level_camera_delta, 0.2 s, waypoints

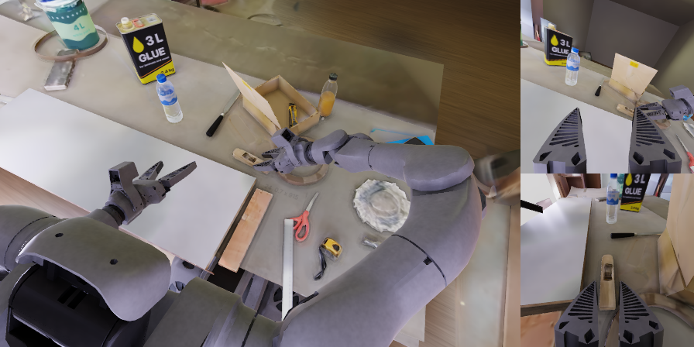R 8 799 586, -61 70 38, 52 -1 85, 51. L -252 693 493, 38 36 85, 90 -34 -26, 119. Camera 836, 0 83 56, 100 -1 0

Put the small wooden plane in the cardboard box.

R499510499500500500501
